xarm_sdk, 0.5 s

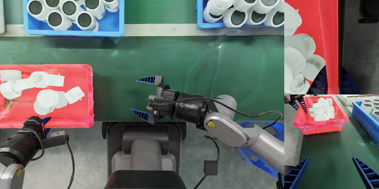R 236 24 93, 15 85 -50, 99 -17 0, 102. L 131 376 55, 26 1 -97, -97 0 -26, 17. Camera 299 5 732, -9 0 -100, 0 -100 0
right.set_servo_cartesian([236.3, 23.8, 92.9, -179.7, -60.0, 79.9])
right.set_gripper_position(850)
left.set_servo_cartesian([131.0, 376.2, 54.7, -165.1, 0.3, -89.8])
left.set_gripper_position(145)

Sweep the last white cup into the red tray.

right.set_servo_cartesian([236.4, 23.8, 92.9, -179.6, -60.0, 79.8])
left.set_servo_cartesian([157.4, 377.4, 33.9, -164.5, 0.4, -90.3])
left.set_gripper_position(0)
